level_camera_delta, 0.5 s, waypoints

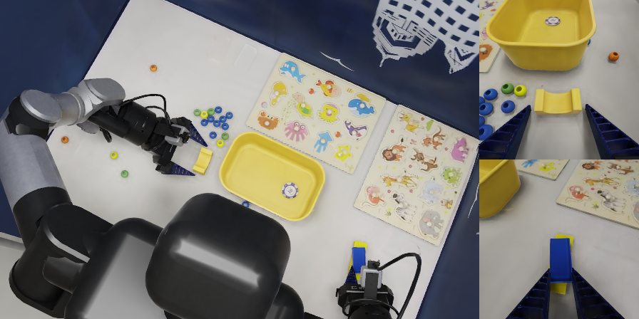R 281 1368 83, 2 67 74, 100 0 -3, 30. L -103 1378 353, 76 57 -30, -37 0 -93, 79. Camera 1397, 0 97 25, 100 0 0

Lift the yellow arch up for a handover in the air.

R499501500499500500517 L500501501500500501470
